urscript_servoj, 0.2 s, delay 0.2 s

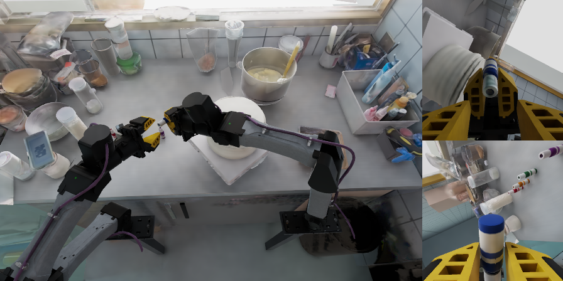R joints 62 107 98 -17 6 108, 275 152 283, 50 74 -44, -45 -21 -87, 19. L joints -24 35 43 -22 15 -112, 227 194 302, 76 -61 -24, 44 20 87, 40. Camera -176 32 882, 52 -2 -85, -3 -100 0
servoj([1.0802, 1.8654, 1.7054, -0.3016, 0.0961, 1.8811]) # right
rq_move(204) # right
servoj([-0.4128, 0.6161, 0.7446, -0.3807, 0.2582, -1.9513]) # left
rq_move(145) # left

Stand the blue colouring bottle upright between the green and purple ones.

servoj([1.0802, 1.8654, 1.7085, -0.3016, 0.0961, 1.8811]) # right
rq_move(246) # right
servoj([-0.3972, 0.6465, 0.7315, -0.3118, 0.3162, -1.9438]) # left
